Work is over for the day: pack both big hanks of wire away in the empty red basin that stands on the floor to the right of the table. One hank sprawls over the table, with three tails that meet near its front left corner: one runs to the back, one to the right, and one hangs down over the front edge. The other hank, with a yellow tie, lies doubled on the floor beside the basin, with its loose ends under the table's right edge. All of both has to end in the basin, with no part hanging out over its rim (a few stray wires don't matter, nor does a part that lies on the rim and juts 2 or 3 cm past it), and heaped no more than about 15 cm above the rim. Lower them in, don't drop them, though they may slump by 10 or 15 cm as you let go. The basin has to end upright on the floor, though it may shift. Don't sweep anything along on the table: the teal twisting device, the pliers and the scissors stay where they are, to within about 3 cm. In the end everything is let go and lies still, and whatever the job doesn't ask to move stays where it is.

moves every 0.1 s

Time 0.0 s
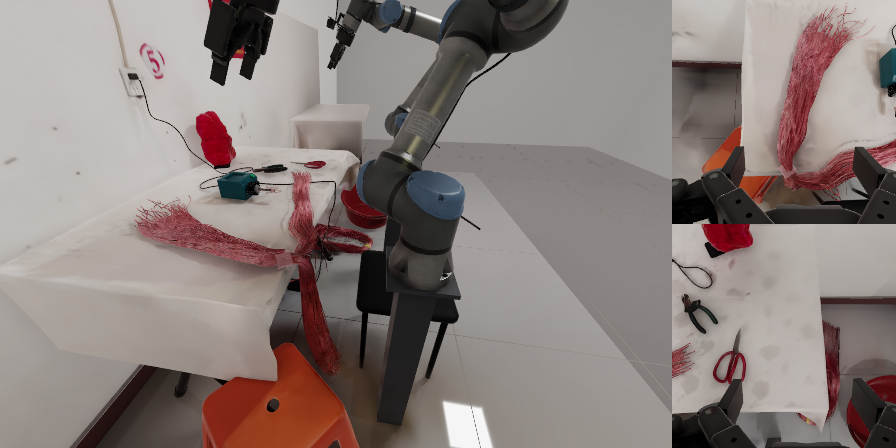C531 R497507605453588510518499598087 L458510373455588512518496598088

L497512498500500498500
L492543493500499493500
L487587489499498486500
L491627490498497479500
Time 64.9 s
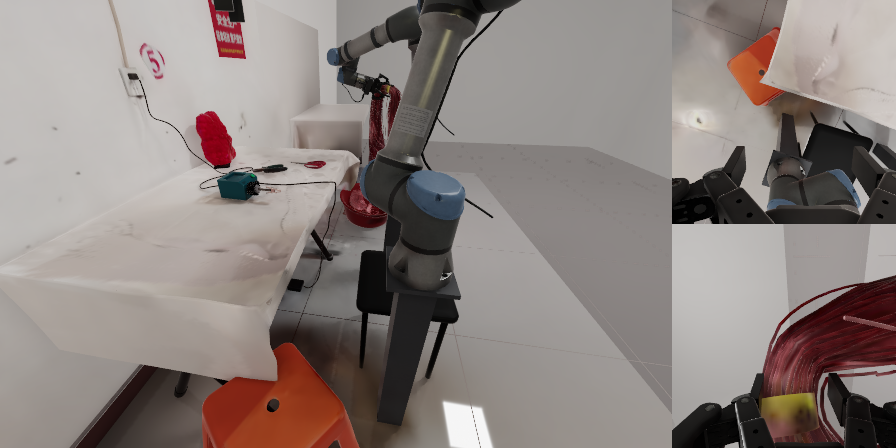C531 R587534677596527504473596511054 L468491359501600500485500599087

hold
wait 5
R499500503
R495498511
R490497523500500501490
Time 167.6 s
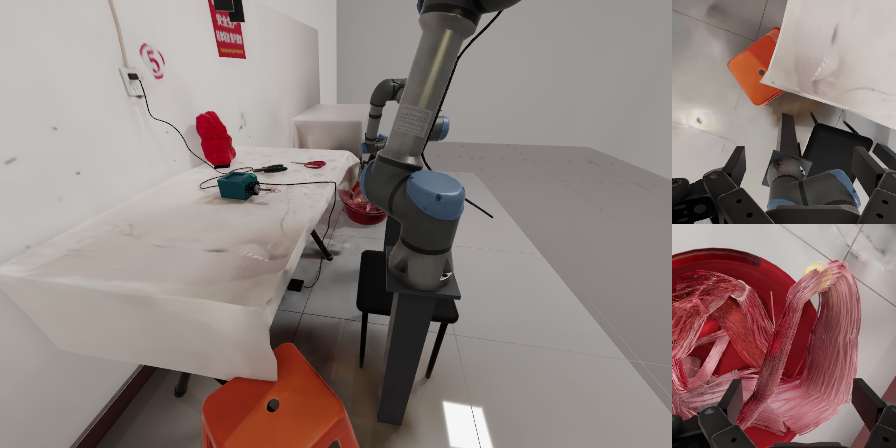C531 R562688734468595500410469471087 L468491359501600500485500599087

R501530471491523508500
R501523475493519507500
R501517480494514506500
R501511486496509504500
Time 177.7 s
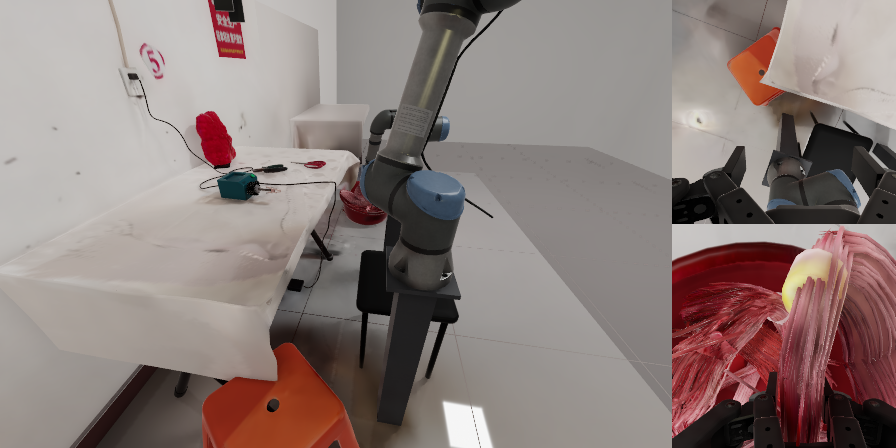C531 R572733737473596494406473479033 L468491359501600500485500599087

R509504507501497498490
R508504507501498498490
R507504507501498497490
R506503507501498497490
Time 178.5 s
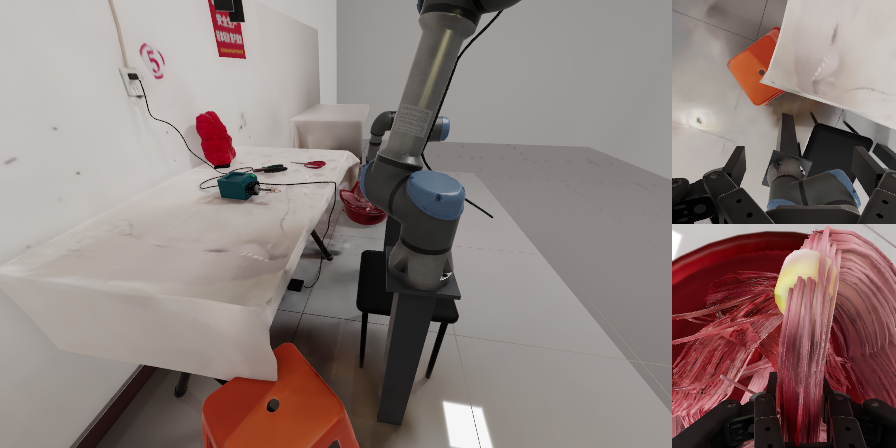C531 R577735741478597494406478474032 L468491359501600500485500599087

R503502504
R504502503500499498490
R503503504
R503502503
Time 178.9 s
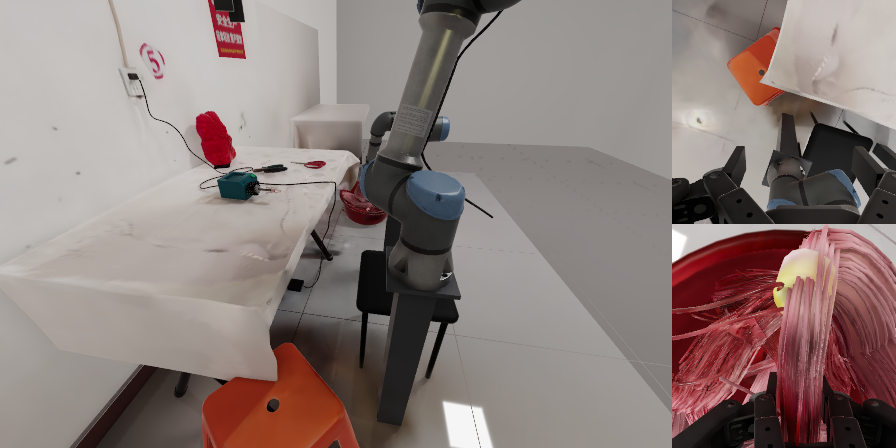C531 R578736742480598494406479473032 L468491359501600500485500599087

R501502503501499499490
R502502502
R502502503
R502502503
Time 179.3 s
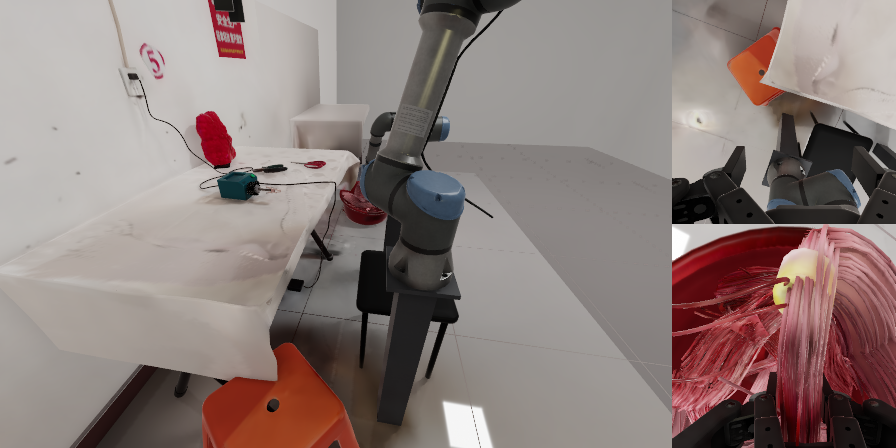C531 R578736742481598494406480472032 L468491359501600500485500599087

R502502503500499499490
R503502503
R503502502
R502502502501500499490
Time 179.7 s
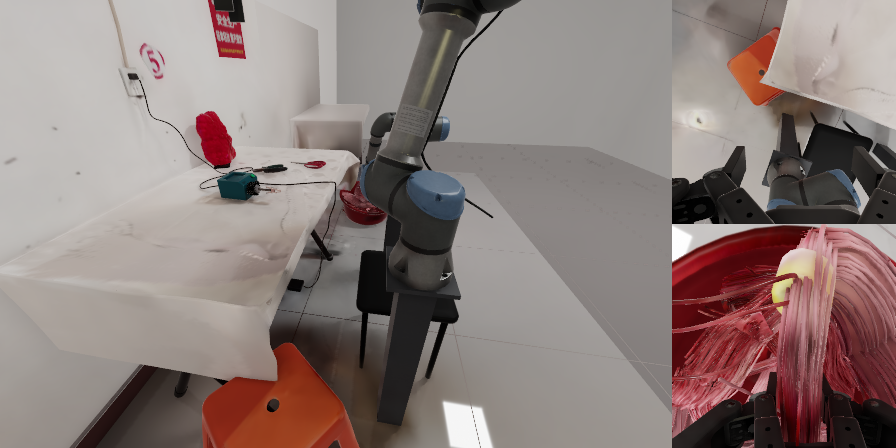C531 R579736743482598494406481471032 L468491359501600500485500599087

R502502503
R502502504501499499490
R501501503
R501501502
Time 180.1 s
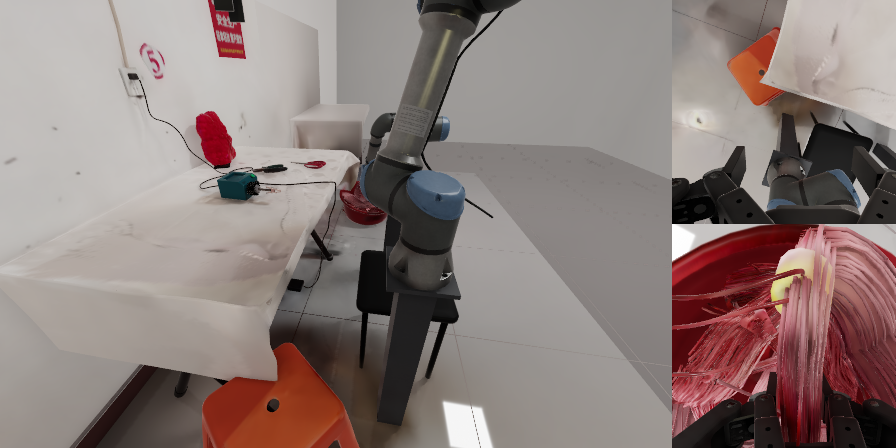C531 R579737744483598494406482470032 L468491359501600500485500599087

hold
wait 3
R499503503501502498490
R497506505501503496490
R496506506501504496490
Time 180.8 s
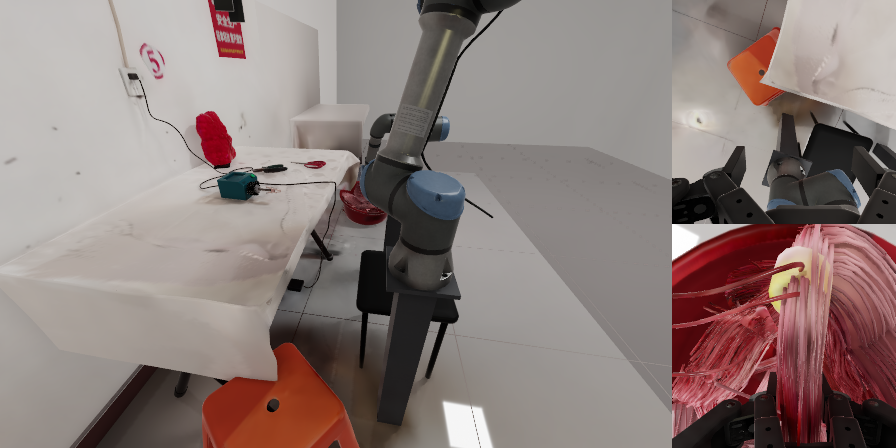C531 R579738745485599495405485472032 L468491359501600500485500599087

R495507505501503496490
R494507505501504496490
R494509506501504495490
R493508506501505496490
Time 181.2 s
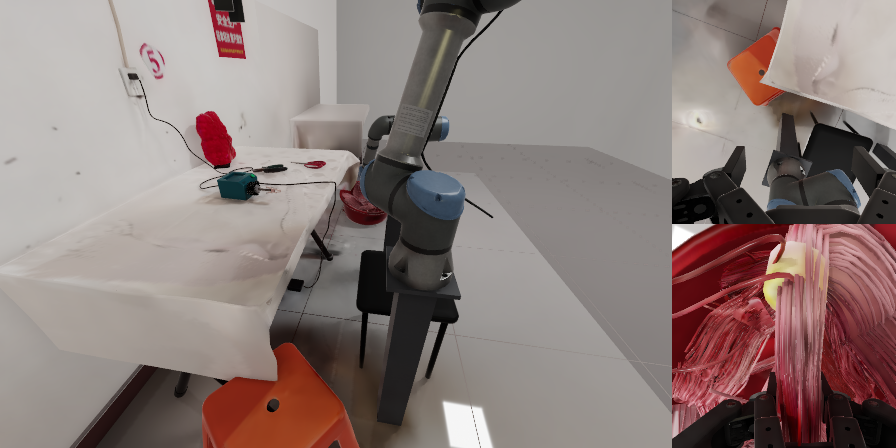C531 R578740746490599497403489476032 L468491359501600500485500599087

R496506503501503497490
R495506502501503497490
R495507501501503497490
R493510501501504496490
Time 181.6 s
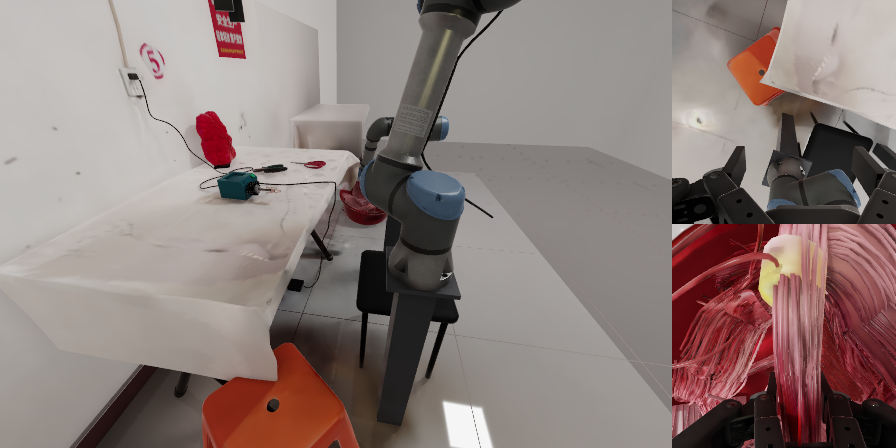C531 R577742748494600499402494480032 L468491359501600500485500599087

R493510501500504496490
R492510500500503495490
R493509498500503496490
R493508498501503496490
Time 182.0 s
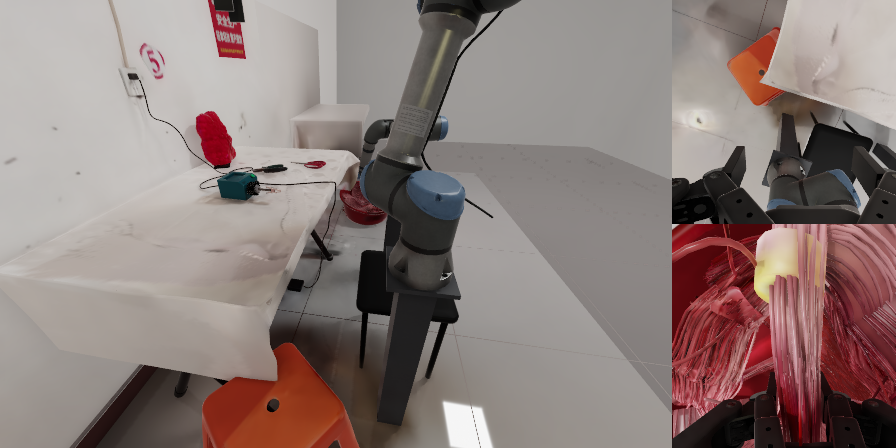C531 R575745748500600500401500485032 L468491359501600500485500599087

R494508498500503497490
R494507498500502498490
R495506497500501498490
R495506497500501498490
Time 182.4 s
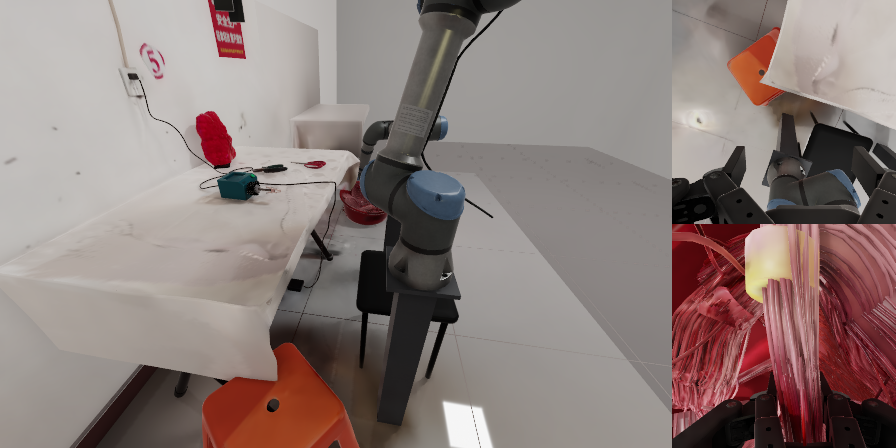C531 R573747749503600501401503488031 L468491359501600500485500599087

R495506496
R495505496500502498490
R496505496
R496505496
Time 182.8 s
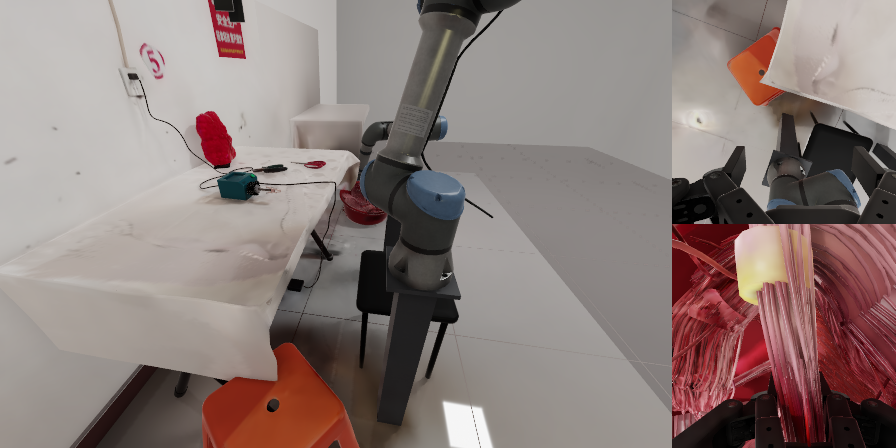C531 R572748748505600501401506490030 L468491359501600500485500599087

R497505496499501499490
R497504496
R496505496
R497504496
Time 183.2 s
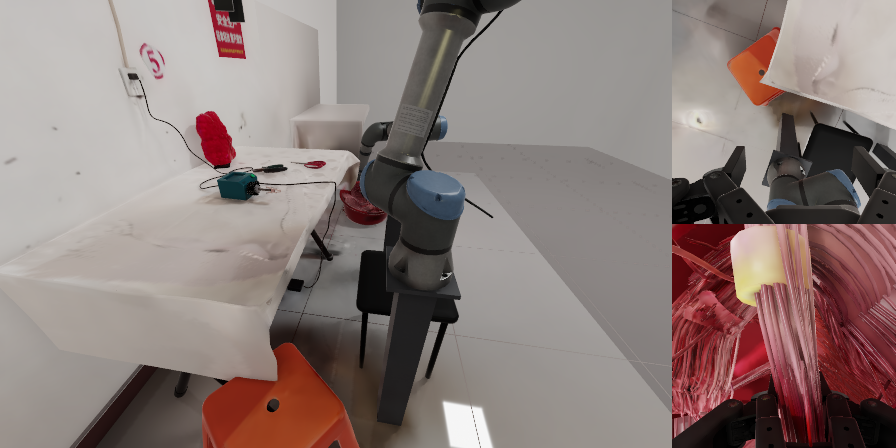C531 R571749748507600501401507491030 L468491359501600500485500599087

R496504496500500499490
R497504496
R496504496500501499490
R497504496
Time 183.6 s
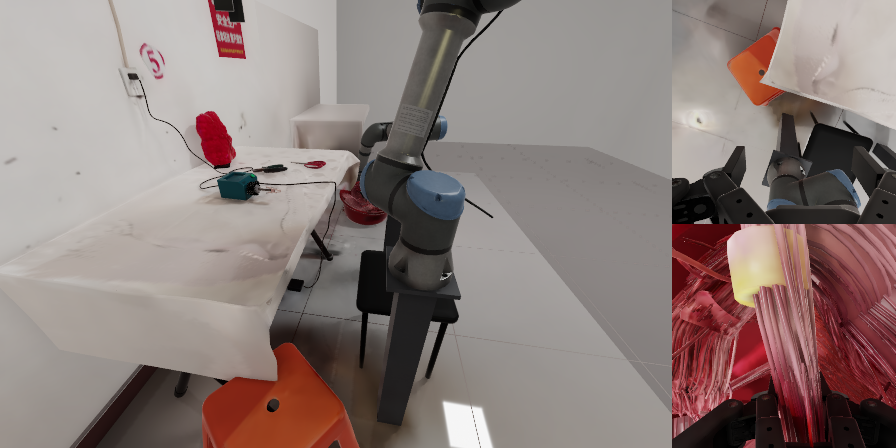C531 R571750748508600502401508492030 L468491359501600500485500599087

R496504495499501499490
R496504496
R496505495
R496505496499500499490
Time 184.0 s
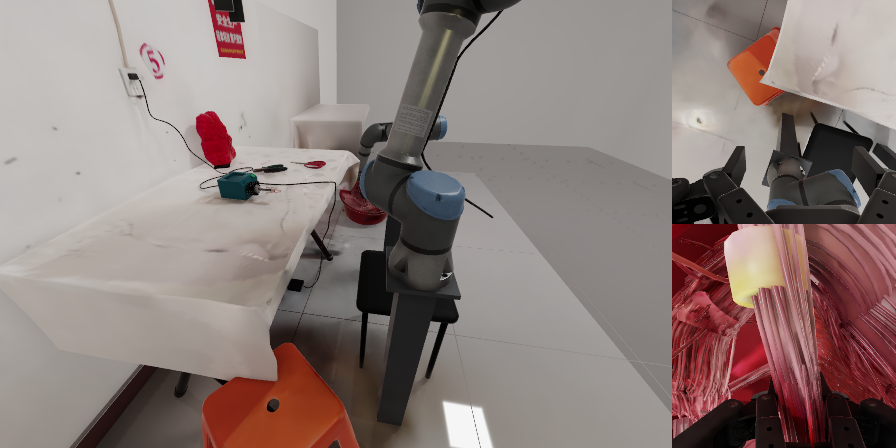C531 R570750748509600501401509492030 L468491359501600500485500599087

R497504496
R497503496
R498502497
R498502497
R498502497
R498502497
R498502497
R498502497
R498502497
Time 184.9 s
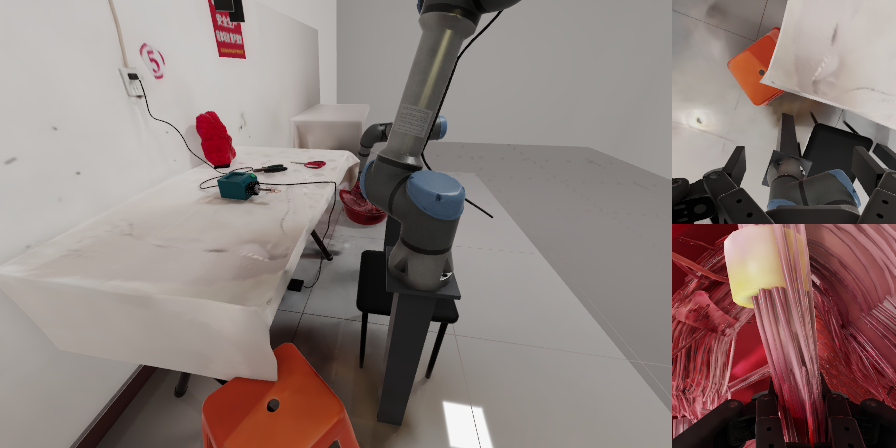C531 R570751747510600501401510492030 L468491359501600500485500599087

R498502497500500500533
R498502497500500500533
R498502497500500500533
R499502497499500500524
